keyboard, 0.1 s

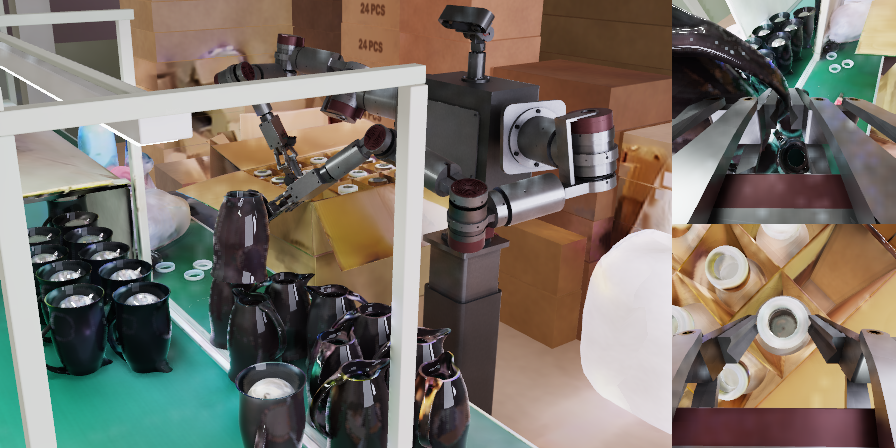R -115 669 2213, 42 91 -8, -20 0 -98, 58. L -170 608 1703, -74 62 27, 46 16 87, 11. Camera 936, 0 34 94, 100 0 0

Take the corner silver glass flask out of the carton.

R> d1 r24 w1 x41 L> d2 r1 s3 k2 e1 j1 x11
